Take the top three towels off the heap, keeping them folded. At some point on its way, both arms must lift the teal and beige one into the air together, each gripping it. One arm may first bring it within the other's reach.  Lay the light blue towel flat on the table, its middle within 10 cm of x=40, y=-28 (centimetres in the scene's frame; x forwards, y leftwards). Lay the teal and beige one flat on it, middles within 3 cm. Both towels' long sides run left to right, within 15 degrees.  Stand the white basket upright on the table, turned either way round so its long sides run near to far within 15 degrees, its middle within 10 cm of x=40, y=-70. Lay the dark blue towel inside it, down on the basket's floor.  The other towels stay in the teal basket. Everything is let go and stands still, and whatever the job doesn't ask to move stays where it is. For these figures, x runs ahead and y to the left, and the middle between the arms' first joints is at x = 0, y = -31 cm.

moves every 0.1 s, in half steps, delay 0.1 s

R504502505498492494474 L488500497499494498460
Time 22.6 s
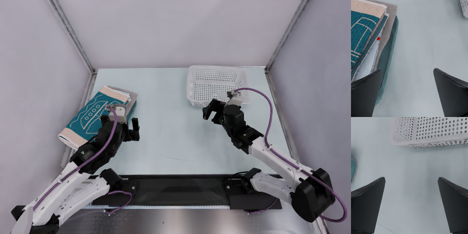C559 R541688370481538591590543501089 L448676349511543590599500488088

R507504510496484488474 L474502495499488496460
R513506520493468475481 L447504490495474491470
R518502529493452465500 L423502486496462485500
R516492538493436455500 L401508480493450480500
R513486540495422448500 L392508475492446476500
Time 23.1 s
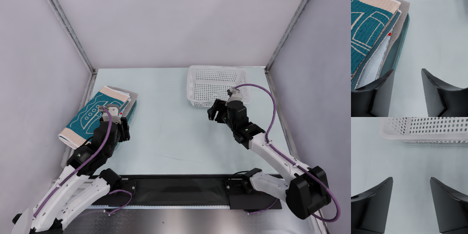C559 R545692373475547585594534508063 L439677348500544590600498501047

R508488537494412444500 L390508471489444473500
R509498531492408443500 L393508469489446473500
R512502529490406442500 L402504472491450472500
R517504525489406443500 L409496474496454472500
R521506521488408441500 L411488480499458473500
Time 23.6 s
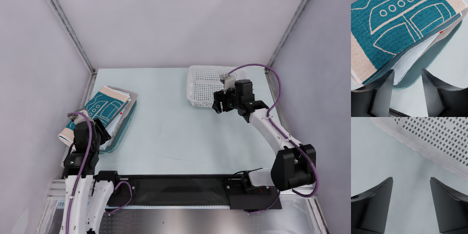C559 R552692384459566563585504552063 L410682341464554576585485550047

R525508519488408441500 L412488484499460476500
R529510515486410443500 L411488490497462477500
R534512514484412444500 L414488493499464478500
R535512509483418448500 L421484495502466483500
R536510505483426452500 L424480496503468488500
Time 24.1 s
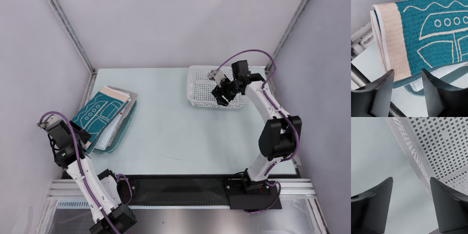C559 R556694393460584536548486587063 L390685335450566556559478578047

R536508498485438458500 L434474500505474494500
R534504494486448463500 L440468504508476497500
R527502489489460473500 L455468507510482500500
R520498490491470479500 L463468508511486501500
R513498487495480486500 L475466510512490506500
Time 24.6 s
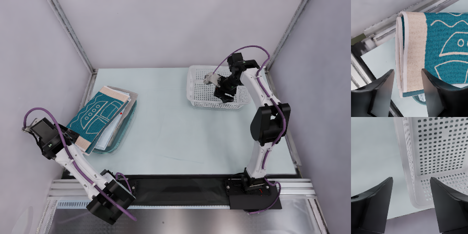C559 R561696396470593520519485597063 L381687333449573545545478586047

R507494490495486491500 L480462510513494507500
R505492494496492495500 L484464512512496509500
R504492495498494497500 L484466512512496509500
R503492498 L484466512512496509500
R502494496 L484466512512496509500
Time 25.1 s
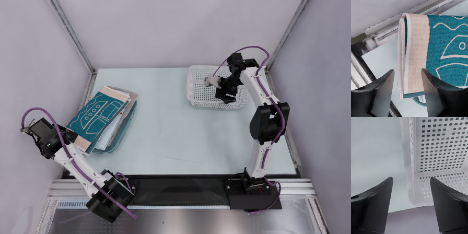C559 R562696395472594517514486598063 L380686333448573545544477587047

R500494497 L486468511510498507500
R500496497 L490478507506498505500
L495490504
hold
L503504500
